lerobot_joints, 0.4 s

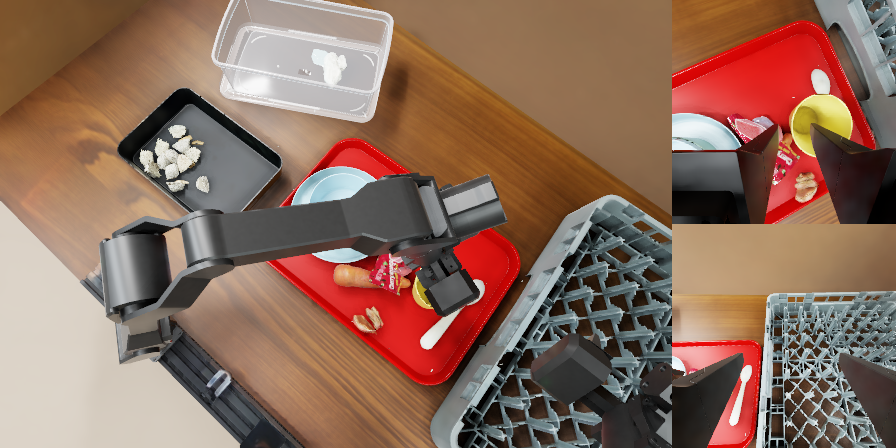R joints 1 69 73 -44 -1 0, 351 -241 294, 76 3 -64, 3 -100 -1, 86. L joints -34 112 93 -51 3 -13, 370 -13 129, 27 -24 -93, -39 -91 12, 28. Camera 154 0 762, 24 19 -95, 65 -76 1
{"right_j1.pos": 1.0, "right_j2.pos": 69.4, "right_j3.pos": 73.1, "right_j4.pos": -43.8, "right_j5.pos": -0.6, "right_j6.pos": 0.2, "right_grip.pos": 100, "left_j1.pos": -34.1, "left_j2.pos": 111.6, "left_j3.pos": 93.4, "left_j4.pos": -51.0, "left_j5.pos": 2.8, "left_j6.pos": -12.7, "left_grip.pos": 32}

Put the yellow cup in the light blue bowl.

{"right_j1.pos": 1.0, "right_j2.pos": 69.4, "right_j3.pos": 73.1, "right_j4.pos": -43.8, "right_j5.pos": -0.6, "right_j6.pos": 0.2, "right_grip.pos": 100, "left_j1.pos": -34.8, "left_j2.pos": 114.2, "left_j3.pos": 88.4, "left_j4.pos": -43.5, "left_j5.pos": 2.4, "left_j6.pos": -13.0, "left_grip.pos": 33}
